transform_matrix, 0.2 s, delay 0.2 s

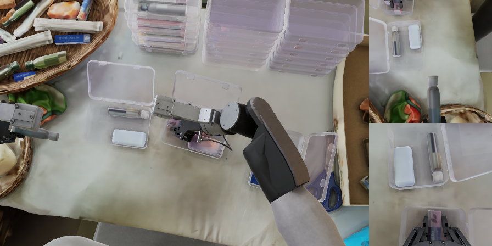R 379 46 29, 0 54 -84, 100 2 1, 22. L 249 362 165, 2 -26 -96, -100 -8 0, 22. Camera 166 -34 1118, 20 6 -98, 27 -96 0
right matrix: -0.023 1.000 -0.004 0.379 0.843 0.022 0.537 0.046 0.537 0.009 -0.844 0.029; gripper: 0.022
left matrix: 0.082 -0.996 0.021 0.249 -0.961 -0.085 -0.262 0.362 0.262 0.002 -0.965 0.165; gripper: 0.022

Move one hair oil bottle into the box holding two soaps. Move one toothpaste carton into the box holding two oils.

right matrix: -0.010 1.000 -0.006 0.382 0.848 0.011 0.530 0.044 0.530 0.000 -0.848 0.039; gripper: 0.010
left matrix: 0.082 -0.996 0.020 0.248 -0.961 -0.085 -0.262 0.362 0.263 0.003 -0.965 0.165; gripper: 0.011
